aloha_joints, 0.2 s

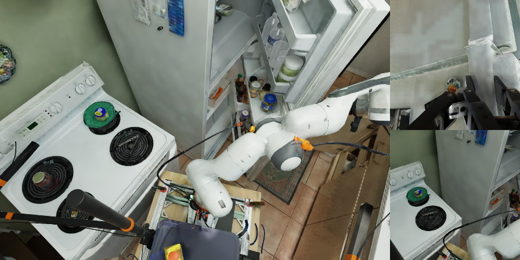R joints -45 42 -28 -52 62 57 -121, 479 -413 334, 30 72 -62, -92 39 0, 29. Camera -249 -5 1138, 50 12 -86, 24 -97 0
[-0.781, 0.728, -0.493, -0.908, 1.080, 0.988, -2.114, 0.33]

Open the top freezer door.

[-0.772, 0.719, -0.496, -0.924, 1.076, 0.991, -2.116, 0.66]
